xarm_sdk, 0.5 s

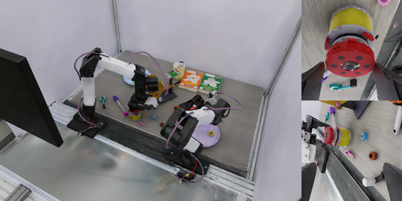R 197 -200 155, 48 83 -29, 28 -46 -84, 86. L 153 82 90, 1 2 -100, -100 -7 -1, 60. Camera -623 -412 1006, 65 33 -69, 45 -89 0
right.set_servo_cartesian([196.7, -200.3, 155.3, -108.7, -27.1, -21.5])
right.set_gripper_position(845)
left.set_servo_cartesian([153.0, 82.2, 89.8, -179.3, 0.9, -86.2])
left.set_gripper_position(585)

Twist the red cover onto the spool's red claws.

right.set_servo_cartesian([196.7, -200.2, 155.4, -108.6, -27.1, -21.5])
right.set_gripper_position(850)
left.set_servo_cartesian([153.1, 82.6, 83.5, -179.4, 0.8, -86.3])
left.set_gripper_position(174)
